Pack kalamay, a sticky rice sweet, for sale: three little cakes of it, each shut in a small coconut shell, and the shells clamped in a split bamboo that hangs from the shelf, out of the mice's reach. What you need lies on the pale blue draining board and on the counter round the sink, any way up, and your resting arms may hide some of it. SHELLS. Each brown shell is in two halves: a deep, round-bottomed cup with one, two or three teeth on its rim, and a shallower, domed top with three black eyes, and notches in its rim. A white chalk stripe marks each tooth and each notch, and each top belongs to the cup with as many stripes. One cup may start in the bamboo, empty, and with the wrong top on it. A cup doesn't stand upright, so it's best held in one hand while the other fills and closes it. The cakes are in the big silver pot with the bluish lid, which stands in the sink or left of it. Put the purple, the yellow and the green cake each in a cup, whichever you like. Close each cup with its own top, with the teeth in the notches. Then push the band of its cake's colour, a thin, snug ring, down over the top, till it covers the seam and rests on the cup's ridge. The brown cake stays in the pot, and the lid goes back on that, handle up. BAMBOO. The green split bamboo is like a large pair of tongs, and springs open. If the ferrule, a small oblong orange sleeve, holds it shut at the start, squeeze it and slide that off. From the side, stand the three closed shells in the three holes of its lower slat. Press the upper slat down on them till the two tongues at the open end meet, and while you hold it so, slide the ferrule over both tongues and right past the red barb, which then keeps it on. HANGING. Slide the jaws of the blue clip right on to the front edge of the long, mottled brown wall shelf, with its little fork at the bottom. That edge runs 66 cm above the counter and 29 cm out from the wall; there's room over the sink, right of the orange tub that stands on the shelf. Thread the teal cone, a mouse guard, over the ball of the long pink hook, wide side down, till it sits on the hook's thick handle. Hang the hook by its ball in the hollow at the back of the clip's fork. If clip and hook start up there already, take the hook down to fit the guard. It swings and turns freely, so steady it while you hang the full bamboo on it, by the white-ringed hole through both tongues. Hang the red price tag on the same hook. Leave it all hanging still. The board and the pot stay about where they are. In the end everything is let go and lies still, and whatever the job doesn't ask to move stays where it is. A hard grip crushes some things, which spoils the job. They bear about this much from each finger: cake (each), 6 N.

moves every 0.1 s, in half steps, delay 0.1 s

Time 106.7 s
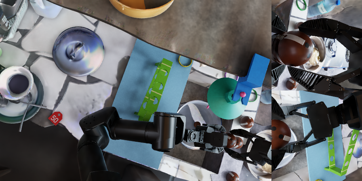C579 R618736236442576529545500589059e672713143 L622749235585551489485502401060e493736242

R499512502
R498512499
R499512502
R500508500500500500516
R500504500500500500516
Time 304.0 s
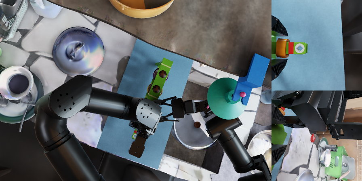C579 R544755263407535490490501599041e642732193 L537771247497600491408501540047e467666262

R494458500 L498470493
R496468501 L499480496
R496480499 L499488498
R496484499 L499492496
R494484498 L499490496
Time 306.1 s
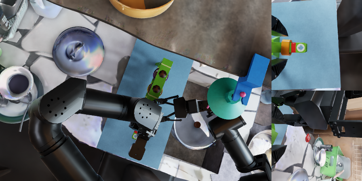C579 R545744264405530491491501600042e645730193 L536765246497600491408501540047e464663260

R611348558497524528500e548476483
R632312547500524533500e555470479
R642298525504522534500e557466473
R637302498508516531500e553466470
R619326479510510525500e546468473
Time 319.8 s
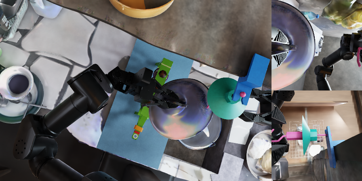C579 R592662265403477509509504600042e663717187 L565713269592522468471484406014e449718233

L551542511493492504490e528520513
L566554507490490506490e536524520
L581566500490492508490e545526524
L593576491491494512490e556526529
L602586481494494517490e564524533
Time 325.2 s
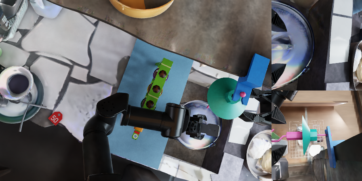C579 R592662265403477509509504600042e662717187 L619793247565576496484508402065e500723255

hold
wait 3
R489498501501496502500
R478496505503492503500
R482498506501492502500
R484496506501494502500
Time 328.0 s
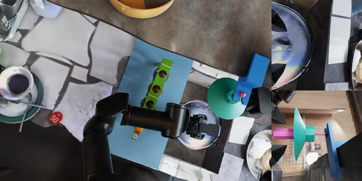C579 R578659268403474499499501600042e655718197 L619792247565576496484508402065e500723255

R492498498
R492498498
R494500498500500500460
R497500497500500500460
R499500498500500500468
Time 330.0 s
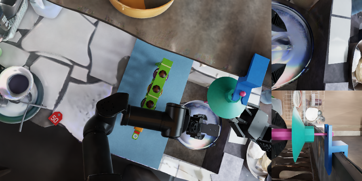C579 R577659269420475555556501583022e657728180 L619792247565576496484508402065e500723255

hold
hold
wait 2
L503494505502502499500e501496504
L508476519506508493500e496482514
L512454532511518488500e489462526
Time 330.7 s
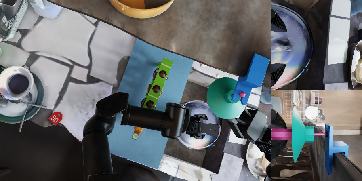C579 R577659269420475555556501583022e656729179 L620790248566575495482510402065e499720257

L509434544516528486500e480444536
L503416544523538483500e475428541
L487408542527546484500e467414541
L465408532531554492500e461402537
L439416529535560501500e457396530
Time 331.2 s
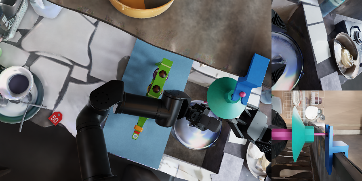C579 R577659269420475555556501583022e656729179 L619770257572568483450532419065e492703264

L413426523537564508500e453394521
L386444524537564516500e449396512
L369458528537560524500e450404501
L359468534538554529500e452414494
L364474537534546529500e455428488
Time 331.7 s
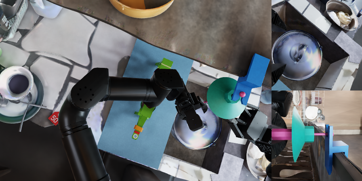C579 R577659269420475555556501583022e656729179 L589756263545585473412538472065e481680267

L377480536528536528500e462444486
L405486531523526523500e470458488
L443492520513514514500e484476492
L478496507505506505500e495490497
L493500502
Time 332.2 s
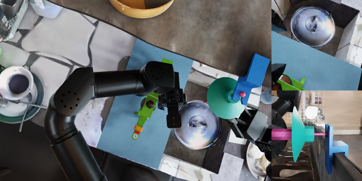C579 R577659269420475555557501582022e656729179 L569752268526594480404526496065e474670265

L496502501
L496502501
hold
hold
hold
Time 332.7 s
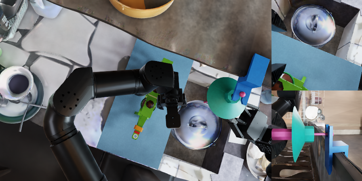C579 R577659269420475555557501582022e656729179 L569753269526594480403526496065e474671265

L496500501501506502500e502506501
L481500503506522508500e505518503
L462502513513538514500e507534506
L444506533520546520500e507546504
L436510554526544521500e505550503
L441510559524534519500e504544501
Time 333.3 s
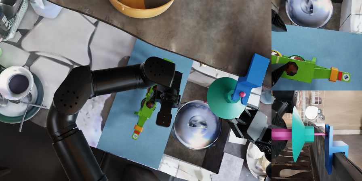C579 R577659269420475555557501582022e656729179 L556754275505599490405508531065e475676266

L460506541515520512500e502530501
L485502517505506505500e502514501
hold
hold
hold
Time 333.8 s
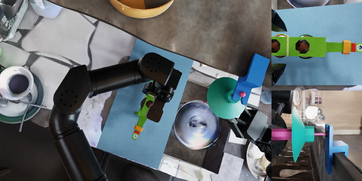C579 R577659269420475555557501582022e656729179 L551755281498600496408500539065e475682266

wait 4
L501512498
L501524498
L499522498
L499522498
L498524499
L499524498
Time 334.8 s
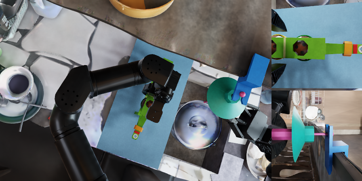C579 R577659269420475555557501582022e656729179 L551760280499600496408500539065e475684266

L498522499
L498522499
L498522499
L499516498
L498508499500502500460
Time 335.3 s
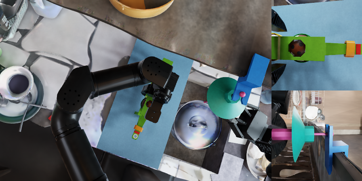C579 R577659269420474555557501582022e656729179 L551764280498600496408500539065e476685266

L498504499502500501460
L498502499502500501460
L498502499500500500460
L498502499500502500460
L498502499500502500460
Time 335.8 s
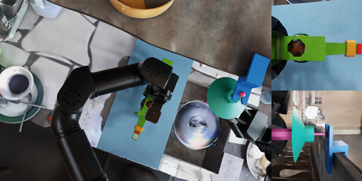C579 R577659269420474555557501582022e656729179 L551765280499600497408500539045e476685266

L498492499
L498482499
L500474500
L503468503
L503466503
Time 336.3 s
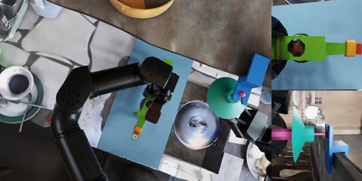C579 R577659269420474555557501582022e656729179 L550762279497600496408499540045e475684266

L505466503
L505478503
L505488503
L503494503
L503494503
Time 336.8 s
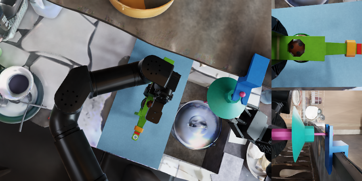C579 R577659269420474555557501582022e656729179 L550758280498600496408499540045e475683266

L503494503
L501494502
L501496502
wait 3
L505500495497498495490e494506498
L519498482491492485490e486524492
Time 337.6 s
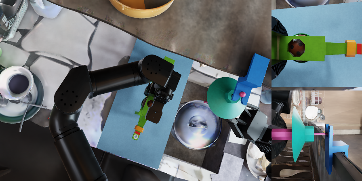C579 R577659269420474555557501582022e656729179 L551757280499600496408501540045e473685265

L535496468484484475490e471544484
L543492462478478465490e461560475
L539484469477472461490e451564465
L525476484477468463490e447560457
L513472497480466466490e448552455
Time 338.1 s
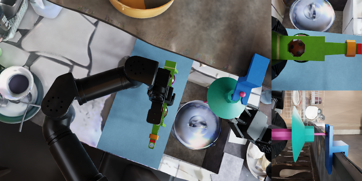C579 R577659269420474555557501582022e656729179 L560753274530594483407533517045e465695259

L500474508485468471490e449540456
L492480508489476480490e460528463
L495488505495486488490e477516477
L500494500497494495490e490506489
hold
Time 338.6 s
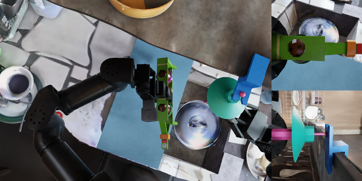C579 R577659269420474555557501582022e656729179 L559749276547587483412547497045e456702252

hold
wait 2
L503500495499500498490e499502498
L510498484495500495490e497508495
L518494470488498489490e496516491
L528490458482496483490e494522484
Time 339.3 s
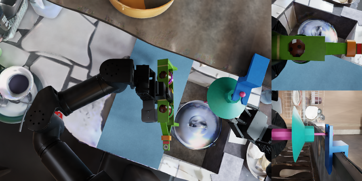C579 R577659269420474555557501582022e656729179 L561748273551584480414551494045e456704250

L533486446476496479490e493530480
L537480437474494475490e492534473
L539472431468492471490e488538466
L535464430464490470490e487542462
L531456436462488470490e485542455
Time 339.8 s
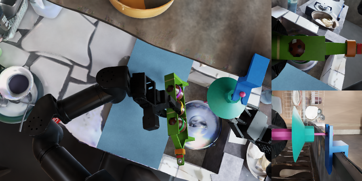C579 R577659269420474555557501582022e656729179 L571741258570563466429565474045e453712243

L526450441459484469490e483542448
L519444451457480468490e478538441
L510442461456478470490e476534434
L501444471456476472490e475528429
L494448482455474474490e472522426
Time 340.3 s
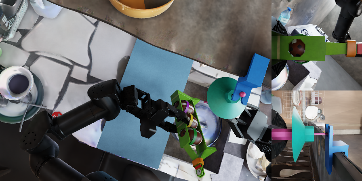C579 R577659269420474555557501582022e656729179 L575726248590526464456564437045e447720228

L486454492455472476490e470514424
L479458501456472480490e469506422
L474468506456472485490e471500422
L470474511460470486490e470492424
L466484512461472490490e470484426
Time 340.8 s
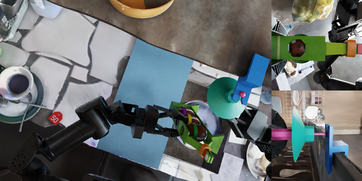C579 R577659269420474555557501582022e656729179 L570716250599499485487539409045e440721210

L464492511462474494490e473478431
L466498512466476495490e475472438
L469500508471478499490e477470444
L471506507473480501490e480468451
L473506501477484500490e482468458
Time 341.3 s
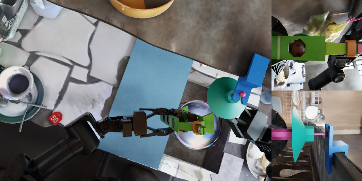C579 R577659269420474555557501582022e656729179 L561716254600496509509511401045e434715196

L477508500481486501490e486472465
L484506500485488502490e489476472
L488502497489492501490e492482481
L493500494494498498490e497490489
L499498496e499496496
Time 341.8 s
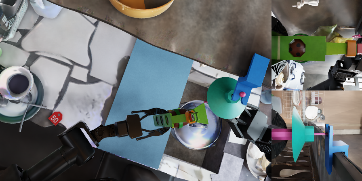C579 R577659269420474555557501582022e656729179 L557718255598500518518499402045e431710189

L501496496
L501496496
L501494496
L501496498
L501496498
hold
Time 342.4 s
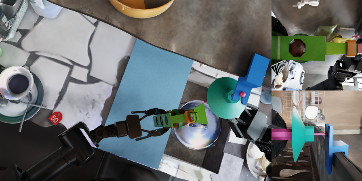C579 R577659269420474555557501582022e656729179 L557718255598499518518499402045e431710190

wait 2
L504500507
L506500516
L507504520
L504504516
L505504514
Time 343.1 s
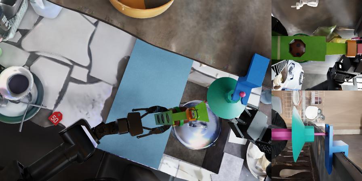C579 R577659269420474555557501582022e656729179 L558718257598498517517499401045e432711193

L504504516
L504506516
L503506513
L503504513
L503504511
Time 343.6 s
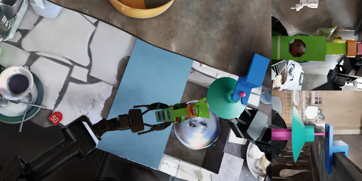C579 R577659269420474555557501582022e656729179 L559718260598498517517499401045e432712196

L504504509
L502504509
L501504511
L501504511
L502504509
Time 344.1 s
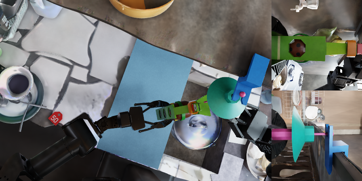C579 R577659269420474555557501582022e656729179 L560718262599498517517499401045e433713198

L502504509
L502504509
L502504509
L502504509
L504504507
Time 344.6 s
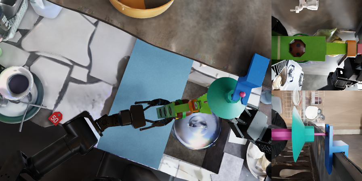C579 R577659269420474555557501582022e656729179 L561718264599498517517499401045e433713200

L505504505
L505504505
L505504505
L503502505
L501502502
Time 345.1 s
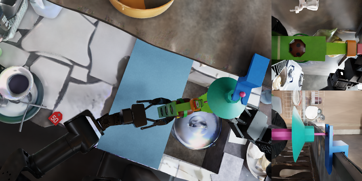C579 R577659269420474555557501582022e656729179 L562718264599498517517499401045e434714201

L499504502
L499504502
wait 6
L506498502
L510496503
L510496501
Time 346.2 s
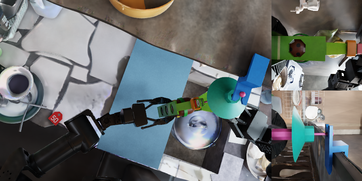C579 R577659269420474555557501582022e656729179 L563719265598499518518499402045e434715202

L511498499
L511498499
L510498501
L510500501
L510500501
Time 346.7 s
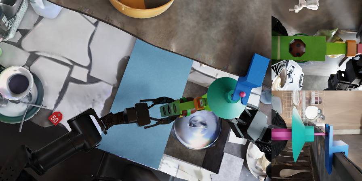C579 R577659269420474555557501582022e656729179 L565719265598499517517499402045e435716204

L508500502
L508500502
L508500502
L508500502
L508500502
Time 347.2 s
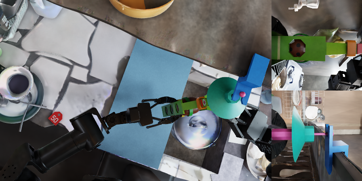C579 R577659269420474555557501582022e656729179 L567719266598499517517499402045e436717205

L508502502
L508500502
L510500503
L510498503
L508498502
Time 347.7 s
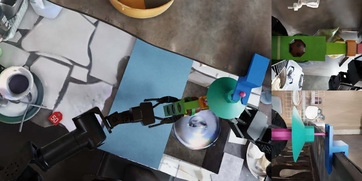C579 R577659269420474555557501582022e656729179 L569720266598499517517499402045e438719207

L506498502
L506500502
L506500502
L506500502
L508500502
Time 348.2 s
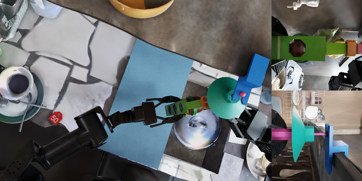C579 R577659269420474555557501582022e656729179 L571720266598499517517499402045e439720208

L508500502
L506498500
L502500501
L500504500
L500506500
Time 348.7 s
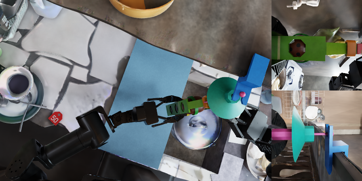C579 R577659269420474555557501582022e656729179 L572720267598499518518499402045e440722208

hold
hold
hold
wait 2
L501502498500500500520
L501502498500500500520
